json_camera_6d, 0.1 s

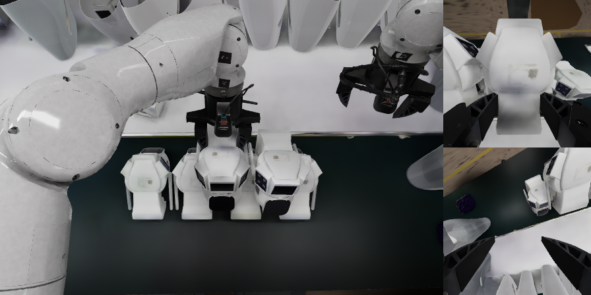R 301 -85 634, 11 43 90, -93 -27 24, 90. L 1 2 712, -1 71 70, -100 0 -1, 65. Camera 851, 0 -34 -94
{"right": {"position": [0.301, -0.085, 0.634], "rotation": [-0.348, 0.862, -0.369, -0.931, -0.271, 0.245], "gripper": 0.090}, "left": {"position": [0.001, 0.002, 0.712], "rotation": [0.007, 0.700, -0.714, -1.000, -0.001, -0.011], "gripper": 0.065}}

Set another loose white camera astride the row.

{"right": {"position": [0.300, -0.085, 0.634], "rotation": [-0.347, 0.862, -0.370, -0.931, -0.270, 0.244], "gripper": 0.089}, "left": {"position": [0.001, 0.006, 0.715], "rotation": [0.006, 0.699, -0.715, -1.000, -0.003, -0.011], "gripper": 0.024}}
